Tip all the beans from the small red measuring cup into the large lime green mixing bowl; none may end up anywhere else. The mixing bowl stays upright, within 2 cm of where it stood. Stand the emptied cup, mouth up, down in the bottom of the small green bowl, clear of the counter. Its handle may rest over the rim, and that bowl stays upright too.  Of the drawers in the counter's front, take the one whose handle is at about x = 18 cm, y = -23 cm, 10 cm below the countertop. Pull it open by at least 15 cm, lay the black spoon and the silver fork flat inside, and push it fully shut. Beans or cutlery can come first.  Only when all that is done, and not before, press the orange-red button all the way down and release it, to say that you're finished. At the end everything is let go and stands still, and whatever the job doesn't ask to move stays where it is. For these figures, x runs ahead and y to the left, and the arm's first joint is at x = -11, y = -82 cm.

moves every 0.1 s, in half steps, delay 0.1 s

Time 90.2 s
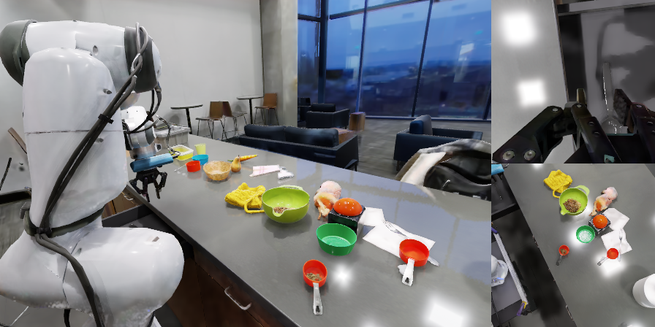C520 R405606454502600499418501442036e437488352

R689492397510510496500
R687490399512508496500
R685488403512508496500
R683488403512508494500
R683488407512508494500
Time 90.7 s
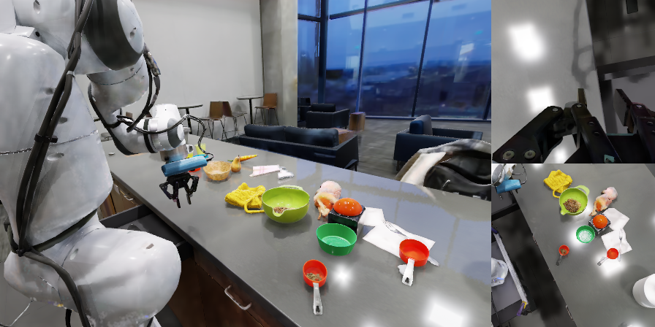C520 R440605437503600499414502449036e440482333

R681488411512508494500
R680490415512508496500
R682492423512508494500
R686492429510506494500
R688494437510506492514
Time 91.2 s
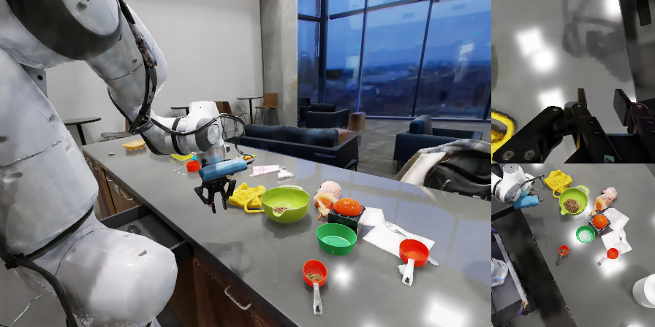C520 R474603422504600501410504457036e441480321

R694496443508506490514
R695500449508506490511
R699502457506506490500
R705506472504506490500
R711508480502506490500
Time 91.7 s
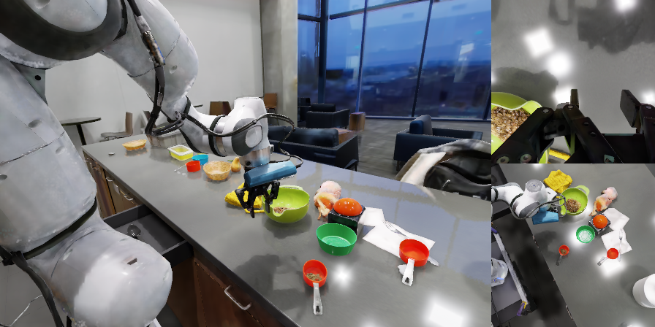C520 R508601410505600505407506465049e446481321

R714514490500506490500
R718516496500506490500
R720520502502506492500
R720522508502508492500
R722522508502508494500
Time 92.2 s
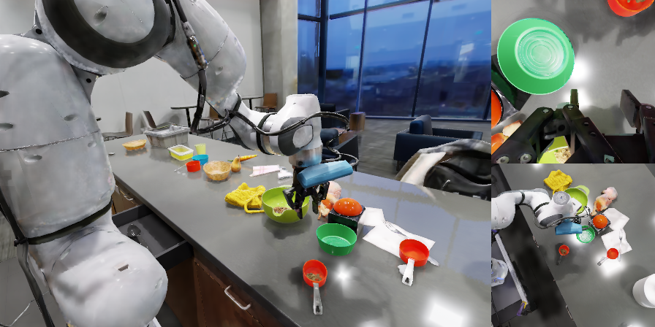C520 R544601405508599506404510472049e458484332

R722524508500508494500
R722526508500508496500
R720528506500508496500
R716538506500508496500
R714550506500506496500
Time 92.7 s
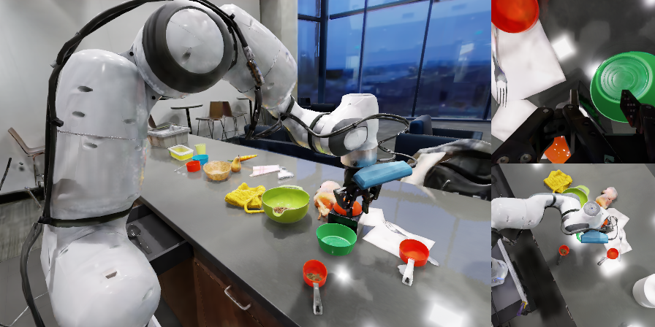C520 R581603404512599508403513480049e476494345

R702566508498506498500
R690578511500506498500
R664582514500504498500
R640580516500504498500
R598558515
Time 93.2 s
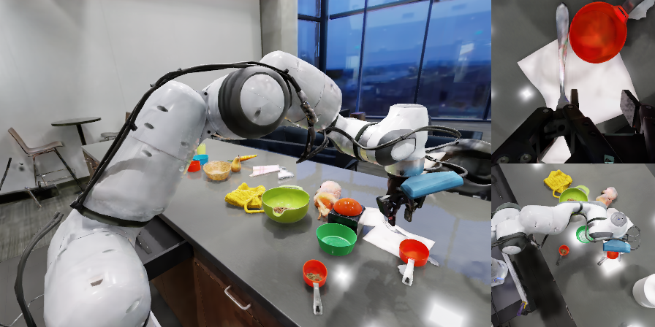C520 R611612404513599507402514487049e496513354

R564536512
R538518509
R524506507
R518502502
R514506498
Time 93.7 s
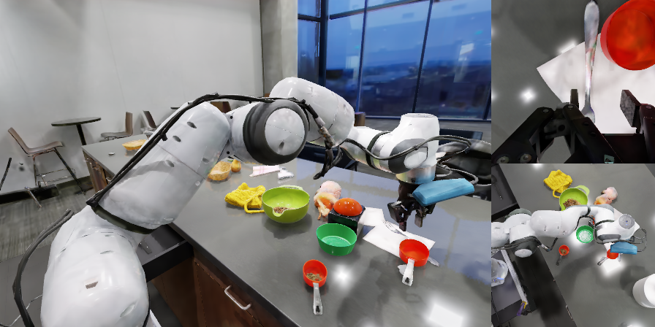C520 R619617406514599506402514486049e503525356

R512510494
R508510494
R504508498
hold
hold
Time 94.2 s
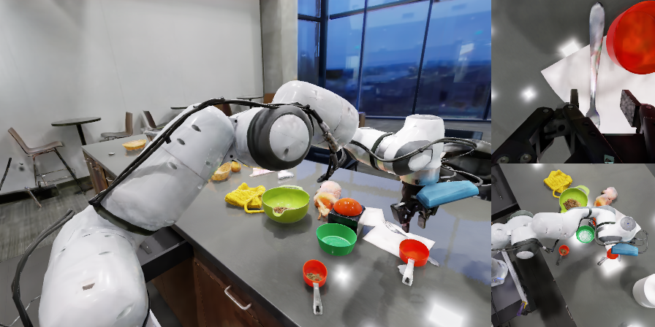C520 R621618405513599507402514487049e504527355

hold
hold
hold
hold
hold
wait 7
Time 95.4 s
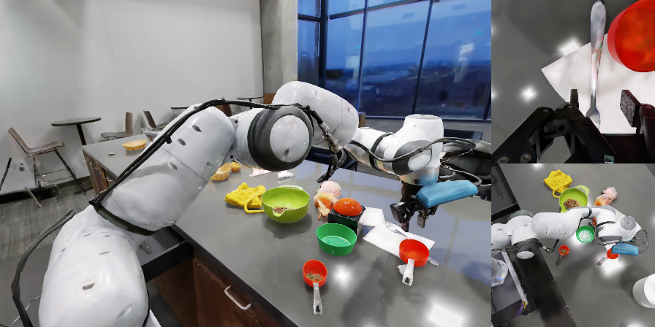C520 R621618406514599507402514487049e505527355

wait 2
R502518500
R504538504
R506558508
R510572514
R514578518
R515576520
R517552520
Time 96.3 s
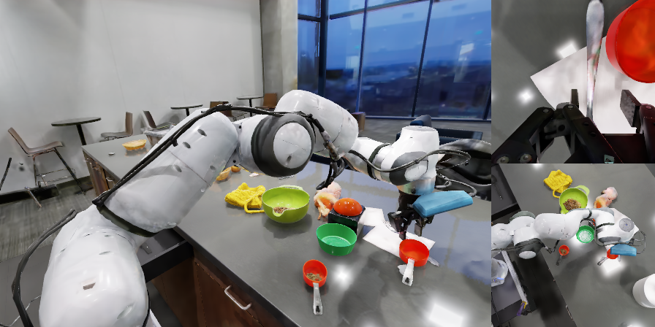C520 R620628406513599505402513486049e506530357

R520530519
R520512517506502496460
R518506514506502496460
R514508514506502498460
R512508512504502498463
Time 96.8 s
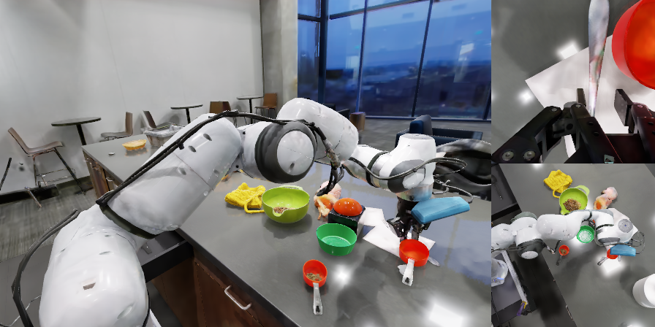C520 R621632407514599505402514485032e507534357

R512510510504502500473
R510508508504502500482
R508508504504502500491
R502508500502502500492
R498508500502500502492
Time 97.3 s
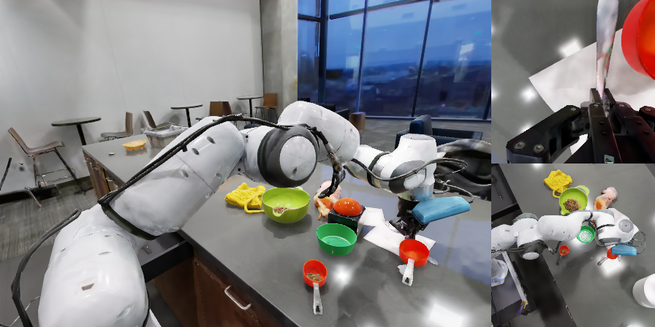C520 R623632408515599507402515486008e507535357

R496508500500500502492
R496508500
R496508500
R494508500
R494506500
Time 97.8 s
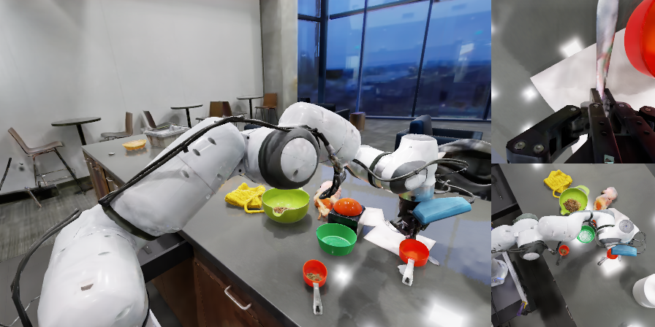C520 R623632408515599508402516487008e508536357

R494484498
R492460498
R492428498
R492396498
R488384496
R484382492
R482412488
R482444486
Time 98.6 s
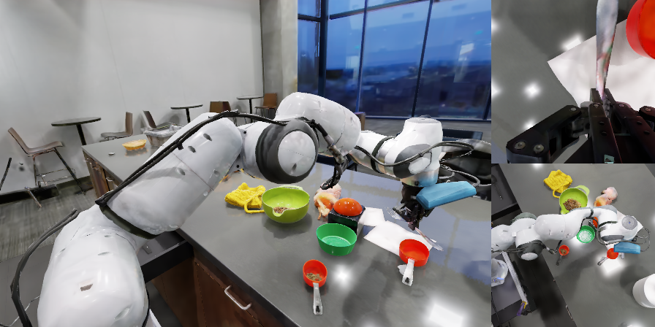C520 R625619410516598509402517487008e507533356

R482468486494500504492
R482480486494500504492
R482480486494500504492
R484480486494500502492
R486478488
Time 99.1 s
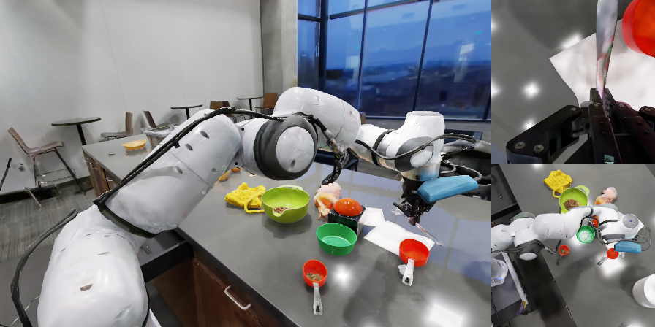C520 R624616410515598509402516487008e506531355

R486480490
R488486492
R488496496
R492502498
R496506500
